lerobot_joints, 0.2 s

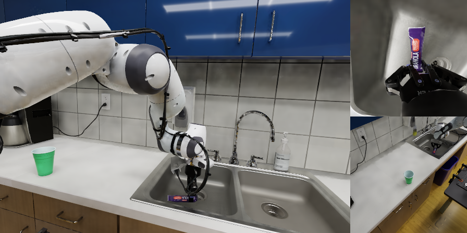R joints -26 59 5 -85 -6 142 52, 641 -252 -64, -2 2 -100, 95 31 -1, 34. Camera -87 -348 421, 96 25 -15, 26 -97 5
{"j1.pos": -26.3, "j2.pos": 58.8, "j3.pos": 5.2, "j4.pos": -84.8, "j5.pos": -6.4, "j6.pos": 141.9, "j7.pos": 51.7, "grip.pos": 39}

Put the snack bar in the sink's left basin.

{"j1.pos": -25.5, "j2.pos": 65.8, "j3.pos": 4.8, "j4.pos": -77.3, "j5.pos": -7.1, "j6.pos": 142.4, "j7.pos": 50.9, "grip.pos": 0}
